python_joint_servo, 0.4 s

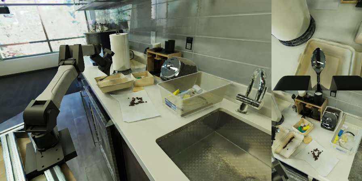R joints 52 162 153 -43 22 38, 432 483 63, 66 22 -72, 16 -98 -15, 5. Camera 73 -462 418, 47 76 -45, 83 -56 -6
arm.servo_j([0.902, 2.824, 2.677, -0.745, 0.387, 0.666])
arm.gripper.move(0.005)

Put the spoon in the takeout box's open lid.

arm.servo_j([0.909, 2.827, 2.695, -0.749, 0.412, 0.689])
arm.gripper.move(0.000)
